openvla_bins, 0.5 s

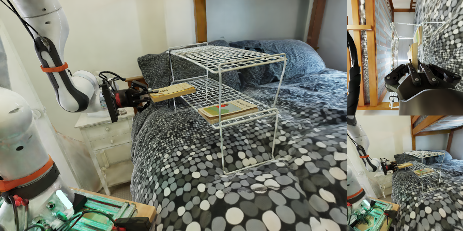R -72 -84 765, 99 -10 -12, 14 90 42, 20. Camera 475, -13 -89 -43

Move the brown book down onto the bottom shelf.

184 138 139 130 125 136 0
